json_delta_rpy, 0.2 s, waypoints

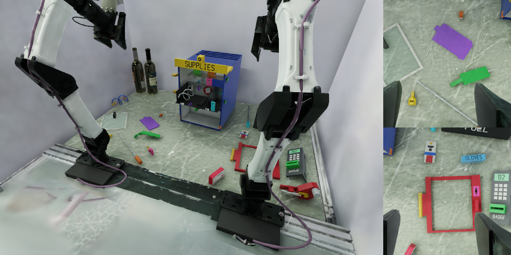R 251 -266 437, 80 1 -60, 2 -100 1, 60. L 235 295 434, 79 2 -61, 2 -100 -1, 60. Camera -447 -266 627, 77 29 -58, 35 -94 0

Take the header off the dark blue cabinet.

{"right": {"position": {"x": -13.3, "y": 3.9, "z": -12.7}, "rotation": {"roll": 0.0, "pitch": 4.2, "yaw": 0.0}, "grip": 0.69}, "left": {"position": {"x": -10.8, "y": -4.7, "z": -12.1}, "rotation": {"roll": -0.8, "pitch": 5.1, "yaw": 0.5}}}
